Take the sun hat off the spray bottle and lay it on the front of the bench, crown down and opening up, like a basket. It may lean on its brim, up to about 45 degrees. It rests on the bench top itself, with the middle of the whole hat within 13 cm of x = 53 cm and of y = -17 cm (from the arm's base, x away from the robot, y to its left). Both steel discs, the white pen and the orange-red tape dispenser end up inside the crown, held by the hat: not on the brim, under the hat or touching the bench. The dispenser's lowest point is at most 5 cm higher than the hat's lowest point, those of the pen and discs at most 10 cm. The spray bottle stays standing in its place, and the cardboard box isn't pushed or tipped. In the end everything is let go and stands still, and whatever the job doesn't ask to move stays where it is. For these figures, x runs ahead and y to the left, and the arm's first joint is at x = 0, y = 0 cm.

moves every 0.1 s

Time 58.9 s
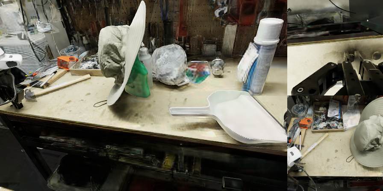C534 R361606402498600500407498537014e356460318

R507499501
R507499501
R506499501
R506499501
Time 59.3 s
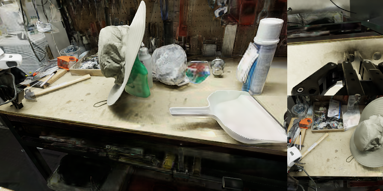C534 R362606402499600500407499536014e356460318

R506499501
R506499501500500499516
R506499501500500499516
R506499501500501499516
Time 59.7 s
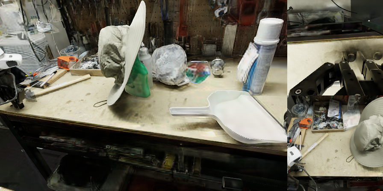C534 R362606402500600500406500535025e356460318

R505499501500501499509
R504498501
R502498501
R502498501
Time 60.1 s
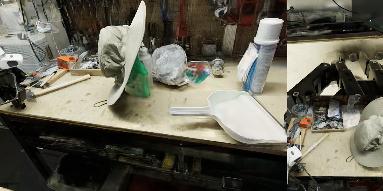C534 R363606402500600500406500535030e356460319

R501498501
R501498501
R500498501
R500498501
